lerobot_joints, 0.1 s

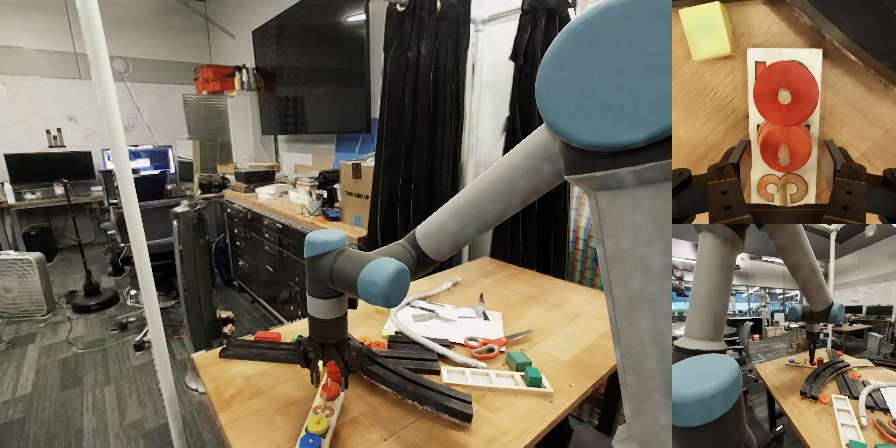R joints -176 -74 118 -133 -90 59, 489 171 50, -1 0 -100, -82 -58 0, 46. Camera 31 547 524, 73 -64 -25, -66 -75 -2
{"j1.pos": -175.8, "j2.pos": -74.1, "j3.pos": 117.5, "j4.pos": -133.0, "j5.pos": -90.0, "j6.pos": 59.1, "grip.pos": 54}

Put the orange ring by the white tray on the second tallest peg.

{"j1.pos": -175.9, "j2.pos": -76.7, "j3.pos": 116.2, "j4.pos": -129.5, "j5.pos": -89.8, "j6.pos": 59.0, "grip.pos": 54}
